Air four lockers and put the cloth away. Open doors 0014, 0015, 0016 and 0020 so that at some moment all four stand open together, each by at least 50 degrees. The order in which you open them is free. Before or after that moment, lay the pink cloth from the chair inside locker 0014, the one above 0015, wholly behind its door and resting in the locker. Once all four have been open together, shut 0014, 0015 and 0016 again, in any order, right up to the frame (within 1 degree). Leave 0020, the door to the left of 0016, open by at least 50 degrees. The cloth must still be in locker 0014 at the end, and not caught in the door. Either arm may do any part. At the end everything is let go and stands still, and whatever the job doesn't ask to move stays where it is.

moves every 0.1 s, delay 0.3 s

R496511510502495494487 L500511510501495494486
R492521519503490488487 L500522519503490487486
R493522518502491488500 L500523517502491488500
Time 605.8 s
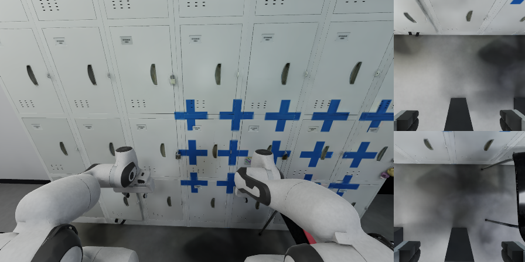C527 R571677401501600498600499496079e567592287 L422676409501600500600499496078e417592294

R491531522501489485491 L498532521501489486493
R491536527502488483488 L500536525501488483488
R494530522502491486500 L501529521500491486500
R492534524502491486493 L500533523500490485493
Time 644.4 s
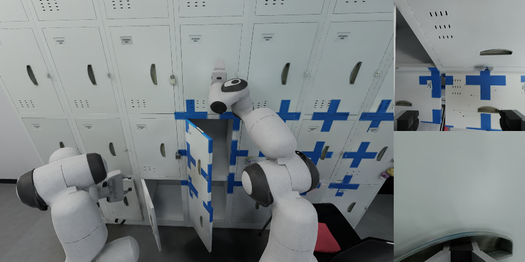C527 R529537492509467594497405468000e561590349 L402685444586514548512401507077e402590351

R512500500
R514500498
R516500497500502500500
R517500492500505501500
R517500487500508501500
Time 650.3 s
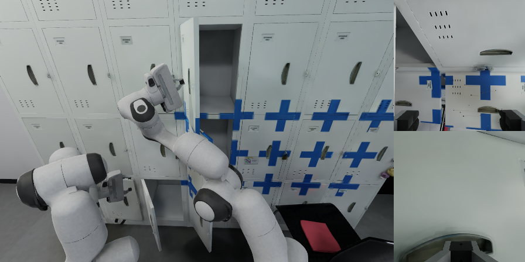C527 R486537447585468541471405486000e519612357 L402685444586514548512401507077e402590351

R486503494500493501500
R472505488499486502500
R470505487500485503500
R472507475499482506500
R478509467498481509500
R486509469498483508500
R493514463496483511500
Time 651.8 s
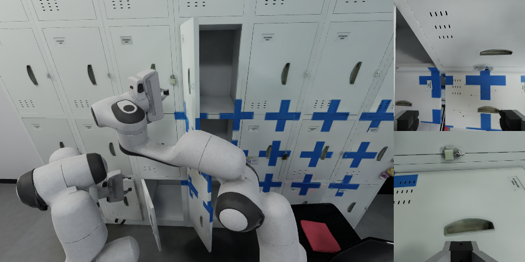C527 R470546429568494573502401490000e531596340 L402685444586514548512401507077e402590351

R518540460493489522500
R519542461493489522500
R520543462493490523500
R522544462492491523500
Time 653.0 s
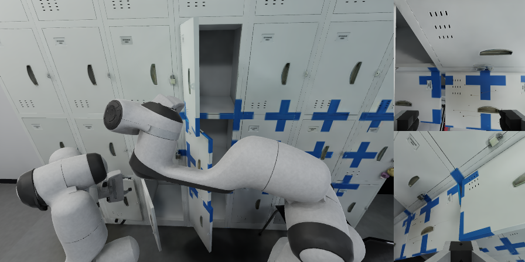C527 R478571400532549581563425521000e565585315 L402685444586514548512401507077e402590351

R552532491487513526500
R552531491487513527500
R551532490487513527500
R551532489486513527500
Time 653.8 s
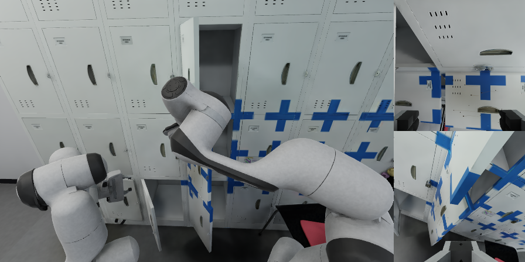C527 R504579399519576562592464515000e584588305 L402685444586514548512401507077e402590351

R536523503497494525500
R526520506501487521500
R516518507504481517500
R509517507505479515500
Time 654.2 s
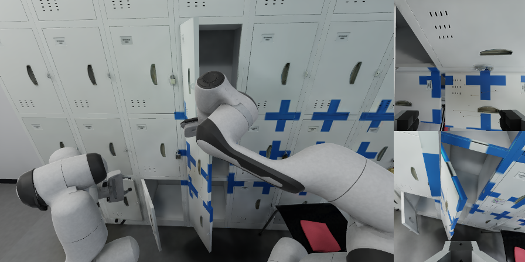C527 R515581401504583556598486512000e593591300 L402685444586514548512401507077e402590351

R506516507506477514500
R506516508506477513500
R506515509506477513500
R507515510507477512500
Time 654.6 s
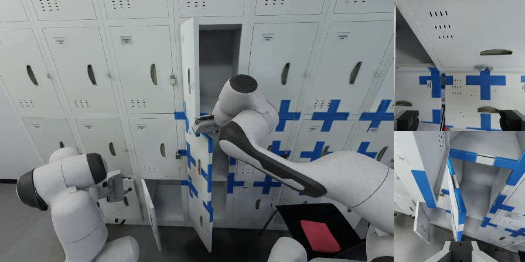C527 R520580406484576563596496528000e603596298 L402685444586514548512401507077e402590351

R506514510507476512500
R506514510507476512500
R505514509507476513500
R505514509507476513500
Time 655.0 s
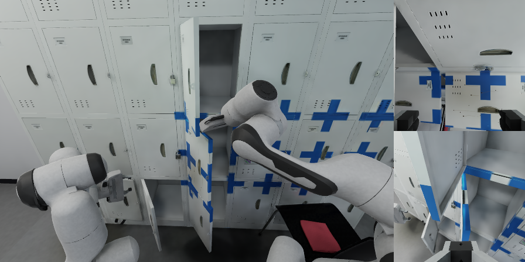C527 R521577412464566566587498549000e611600301 L402685444586514548512401507077e402590351

R500515514506477512500e536525531
R495516518504479511500e529521536
R487518522500485510500
R480518523497491508500
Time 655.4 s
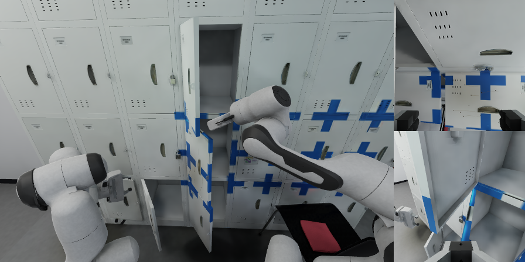C527 R523575418446554564574495567000e619604307 L402685444586514548512401507077e402590351

R477517525494495507500
R475515529494499505500
R474514521494503504500
R473514511493506503500
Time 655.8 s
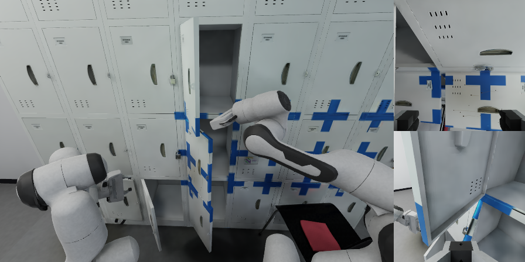C527 R520575425435546560565493576000e623606316 L402685444586514548512401507077e402590351

R473515502493509504500
R475515496492511504500
R478516495493513504500
R480517496493514504500
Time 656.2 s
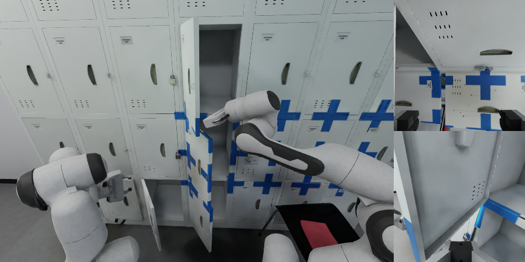C527 R513575429435545561566493575000e618602319 L402685444586514548512401507077e402590351

R480518497493514504500
R481520498493514504500
R488519500494511505500
R490518501494510505500
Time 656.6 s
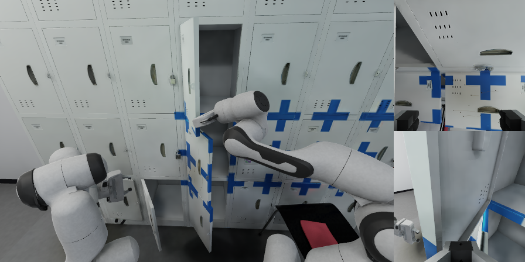C527 R505574426441545566572493569000e611597316 L402685444586514548512401507077e402590351

R492517502494510505500
R493516501494510505500e484494488
R496515502494508505500
R496514503495508505500
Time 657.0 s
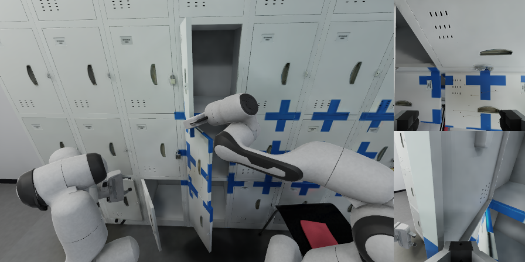C527 R499575425446546571577493563000e604594312 L402685444586514548512401507077e402590351

R497514504495508506500
R496513504495508506500
R496513503495508506500
R495512503495508506500
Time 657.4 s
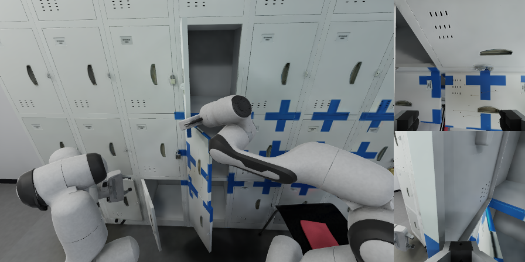C527 R496576424450546573580493559000e600592310 L402685444586514548512401507077e402590351

R498512504495507506500
R501512505495506505500
R504511506495505505500
R506511506495504505500
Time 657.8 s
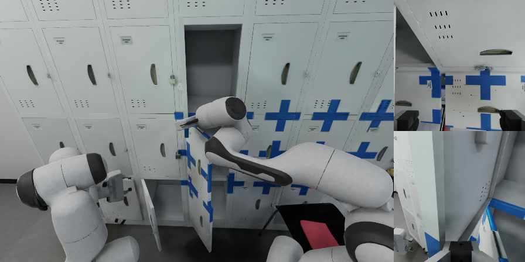C527 R493576423453546575583494556000e597591309 L402685444586514548512401507077e402590351

R506511505495504506500
R506511505495504506500
R505511504495503505500
R504510503496502503500
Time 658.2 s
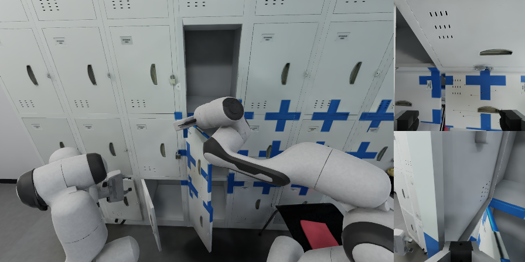C527 R493576423454546576583494555000e596591309 L402685444586514548512401507077e402590351

R502507501498500502500
R501504499
R500501498
R500500497
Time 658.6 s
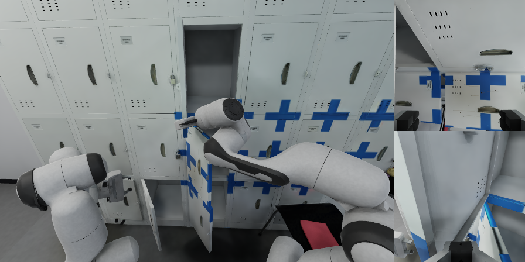C527 R494578425455547576586499552000e596590309 L402685444586514548512401507077e402590351

R500499497
R500499497
R500499497
R500499497
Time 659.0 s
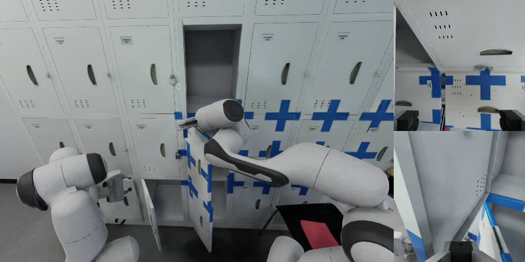C527 R494579425454547576585499552000e596591309 L402685444586514548512401507077e402590351

R500499497
R500499497
R501499497
R501500498
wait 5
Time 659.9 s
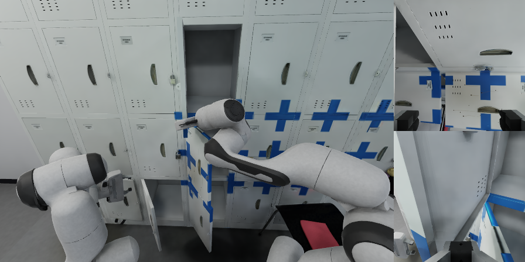C527 R494579424454546575585500552000e597591309 L402685444586514548512401507077e402590351

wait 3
R514500494500495500500
R527500487500491500500
R535500483500488500500
R539501473499489500500
R538503465499490500500
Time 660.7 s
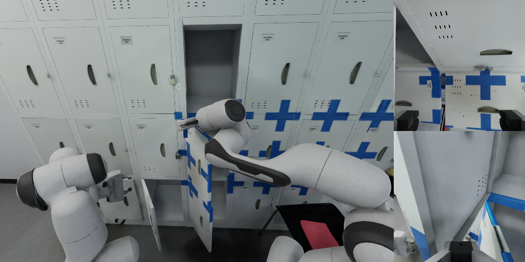C527 R495579424452547574584500554000e599592308 L402685444586514548512401507077e402590351

R535504459499491500500
R525503467500494500500
R522514473497499499514
R521525477493503498507
